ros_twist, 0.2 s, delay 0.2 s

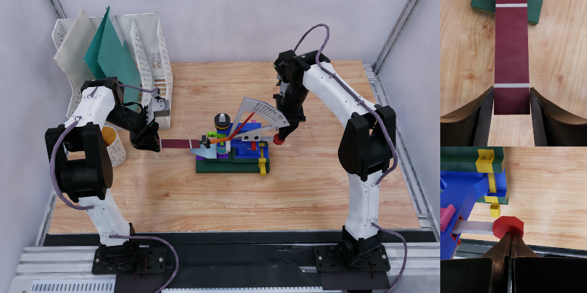R 334 -133 135, -1 14 -99, -3 -99 -14, 0. L 317 240 123, 2 -71 -70, -97 -18 16, 35. Camera -200 51 920, 53 0 -85, -1 -100 -1

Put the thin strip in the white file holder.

right_twist: {linear: {x: 0.004, y: 0.000, z: 0.024}, angular: {x: 0.01, y: -0.01, z: 0.00}}
right_gripper: {position: 0.000}
left_twist: {linear: {x: 0.050, y: 0.020, z: 0.080}, angular: {x: 0.41, y: 0.01, z: 0.88}}
left_gripper: {position: 0.000}
